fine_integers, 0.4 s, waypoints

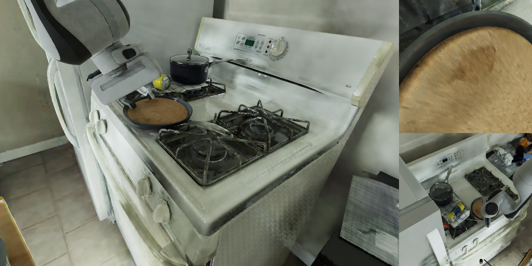R 445 197 72, 40 -28 -87, 72 -49 49, 50. Camera 222 -355 323, 54 66 -53, 79 -61 6
44491,19741,7194,23591,12382,3235,5018

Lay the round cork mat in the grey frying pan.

42400,20801,14062,23923,12395,3085,7800
